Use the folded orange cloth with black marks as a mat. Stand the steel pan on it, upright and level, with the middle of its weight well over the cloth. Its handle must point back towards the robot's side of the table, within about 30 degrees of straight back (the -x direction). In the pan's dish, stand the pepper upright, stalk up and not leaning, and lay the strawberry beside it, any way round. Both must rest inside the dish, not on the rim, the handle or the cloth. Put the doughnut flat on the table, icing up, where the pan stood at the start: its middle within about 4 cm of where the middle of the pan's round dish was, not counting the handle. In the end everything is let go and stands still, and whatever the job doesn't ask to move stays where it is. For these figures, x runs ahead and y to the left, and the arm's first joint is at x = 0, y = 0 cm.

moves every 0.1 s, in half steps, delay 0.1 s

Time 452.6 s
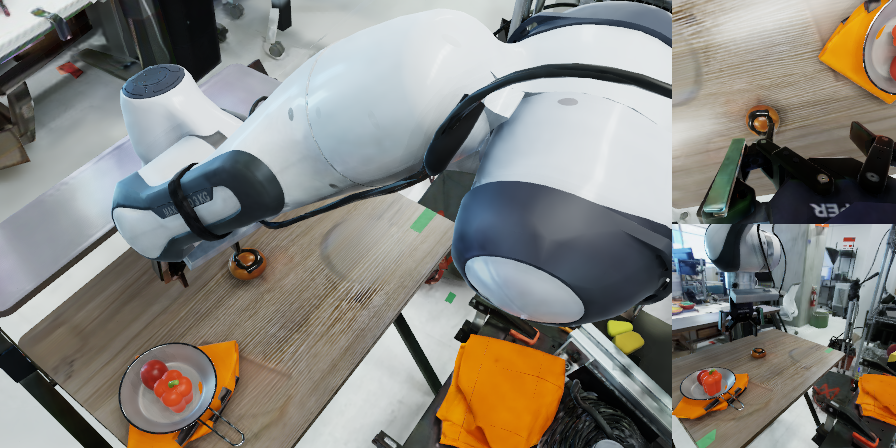C550 R454683381501600500425501434089e539563318

R541496558499494503500
R538496555499494503500
R531502546499494503500
R523506536499494503500
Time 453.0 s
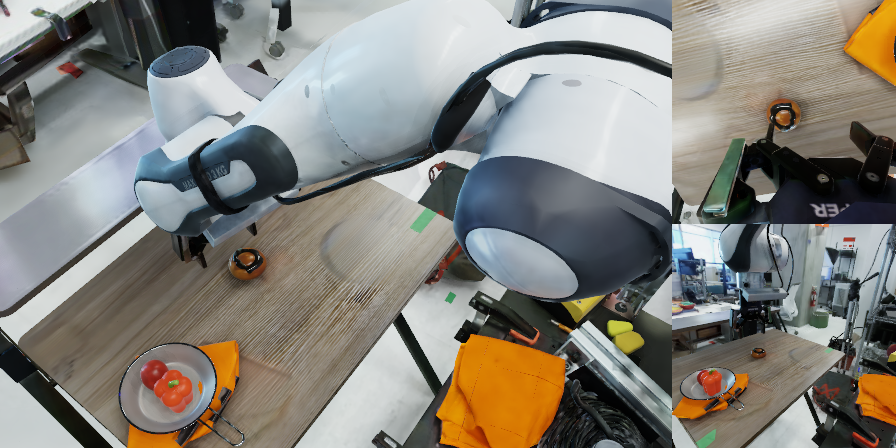C550 R460683389501600500425501434089e540563321

R516508528499494503500
R510512524499494503500
R507514521499492503500
R507514519499492503500
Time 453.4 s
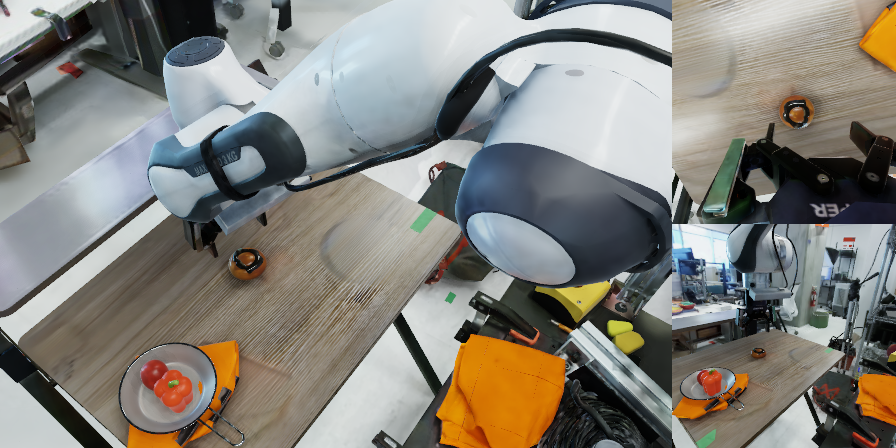C550 R463684394502600500424501435089e541563323

R505514521499494503500
R503514522499494504500
R501514521499494504500
R498512518499494504500
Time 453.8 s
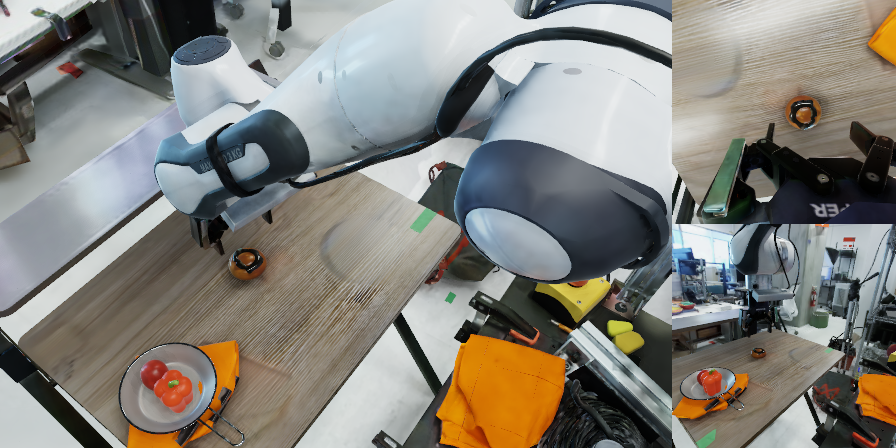C550 R465685396502600500425502434089e541563324

R494510513499494504500
R491508510499494504500
R490508508499494504500
R492508507499494504500
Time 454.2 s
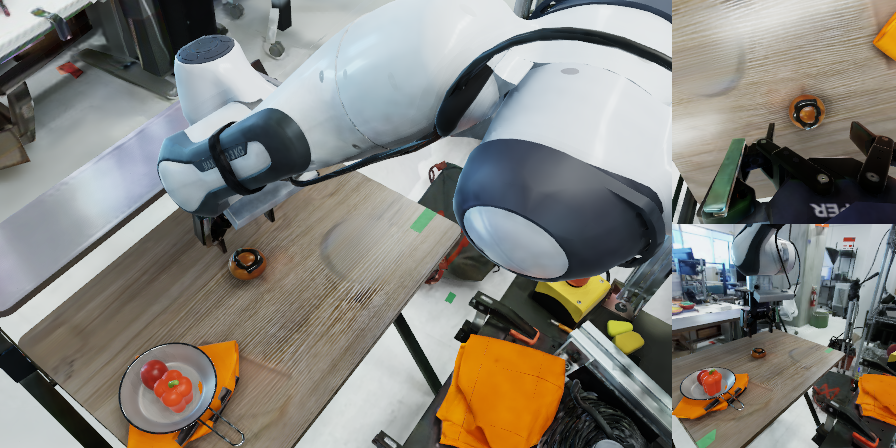C550 R465685397502600500425502434089e542564325

R492508507499494504500
R493508505499494504500
R493506505
R492504503
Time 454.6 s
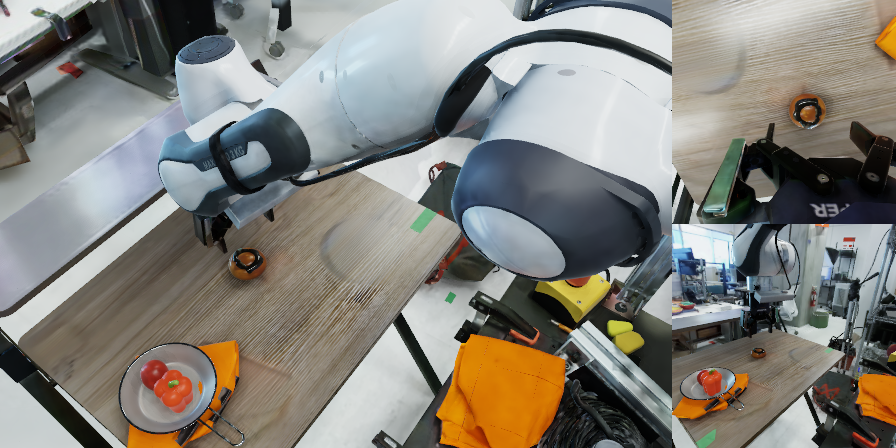C550 R465686397502600500426501433089e542564325

R494500500
R496500499
hold
hold
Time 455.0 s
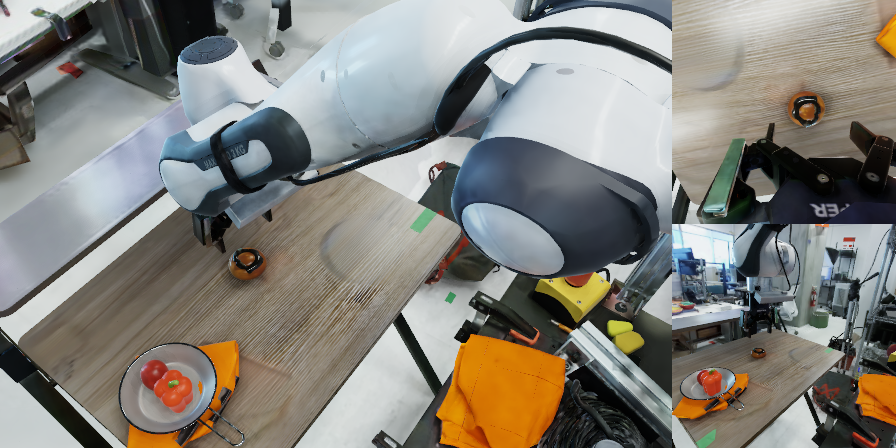C550 R464686398500600500427500432089e542565326

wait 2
R502518499
R501536497
R501554497
R501564497
R500548500
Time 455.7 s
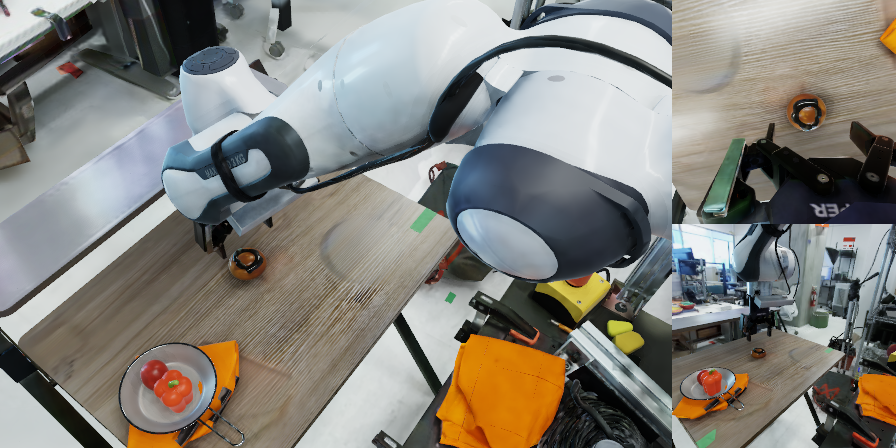C550 R464691397500600500427500432089e541567326

R498542501
R496536501
R496532501
R496524501
